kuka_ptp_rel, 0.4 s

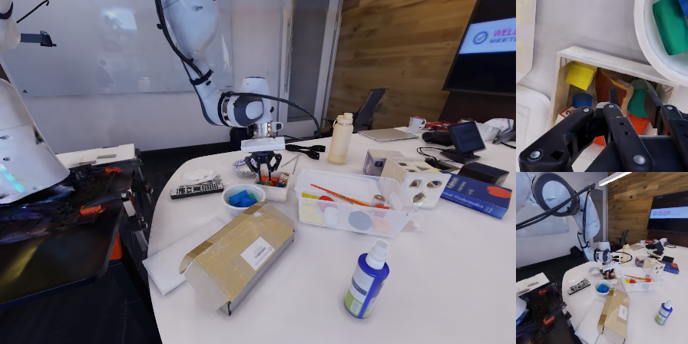R joints -17 54 15 -104 -40 158 -38, 635 -12 83, 10 -6 -99, -90 42 -12, 32. Camera 359 -603 454, 34 82 -47, 92 -38 0

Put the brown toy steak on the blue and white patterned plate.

PTP_REL {A1 0.20, A2 1.22, A3 -0.29, A4 0.98, A5 -0.27, A6 0.27, A7 0.13}
GRIP(31.3)
